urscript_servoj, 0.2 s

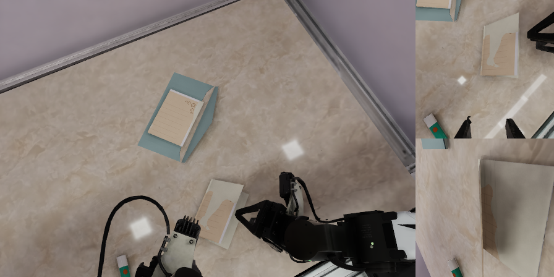R joints 65 76 26 8 20 106, 194 -122 82, 60 49 -64, -49 -41 -77, 48. L joints -70 93 72 -38 -13 -22, 174 29 161, 39 -40 -83, -71 -71 0, 32. Camera 147 1 766, 32 -17 -93, -45 -90 1
servoj([1.1389, 1.3236, 0.4589, 0.1376, 0.3426, 1.8541]) # right
rq_move(126) # right
servoj([-1.2205, 1.6213, 1.2543, -0.6640, -0.2347, -0.3869]) # left
rq_move(169) # left

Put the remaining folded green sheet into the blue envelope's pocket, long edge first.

servoj([1.1379, 1.3278, 0.4614, 0.1538, 0.3308, 1.8471]) # right
rq_move(125) # right
rq_move(171) # left
